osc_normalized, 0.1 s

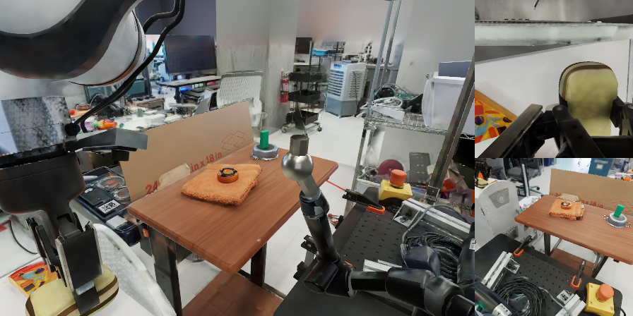R 442 544 123, -27 2 -96, -96 -1 27, 42. Camera 157 597 392, 60 -69 -40, -76 -65 0

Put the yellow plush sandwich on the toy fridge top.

[-0.012, -0.009, -0.007, -0.009, 0.010, -0.001, 0.94]
